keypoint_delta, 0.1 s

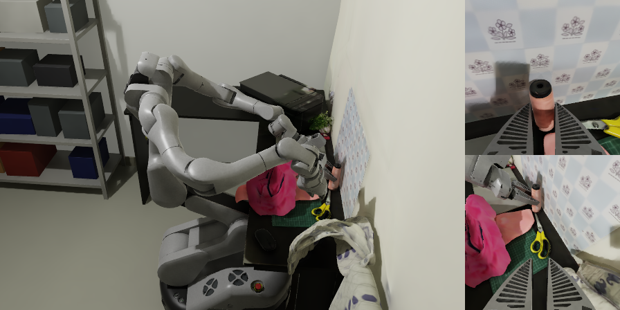R 323 1061 1277, 28 84 47, 86 0 -51, 27. L 452 1167 1545, 73 64 -22, -29 -1 -96, 41. Base. Camera 1236, 0 56 83, 100 0 0

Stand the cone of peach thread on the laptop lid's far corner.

R500500500504499497497499502 L500499499502501508497501493 B500500500
